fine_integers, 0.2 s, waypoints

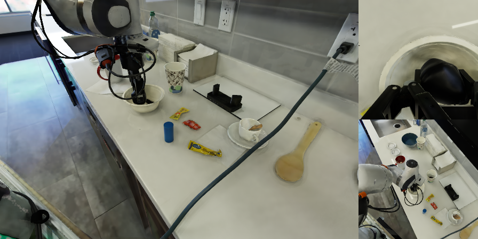R 474 14 48, -3 -2 -100, 57 82 -3, 50. Camera 80 -399 393, 66 40 -64, 51 -86 0
47432,1373,4797,-9335,-29712,423,5010

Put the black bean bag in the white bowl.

47537,1258,3846,-9546,-29925,42,993
